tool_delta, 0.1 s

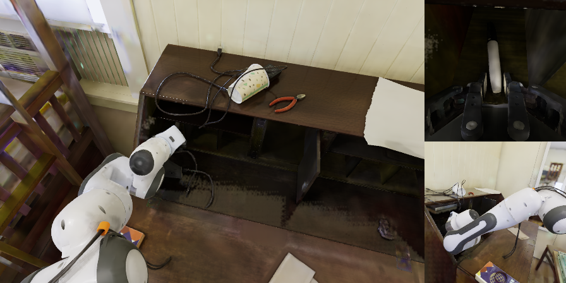R -146 850 639, 12 65 75, 99 1 -16, 28. Camera 866, 0 81 59, 100 0 0

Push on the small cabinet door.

R505501497500501500501
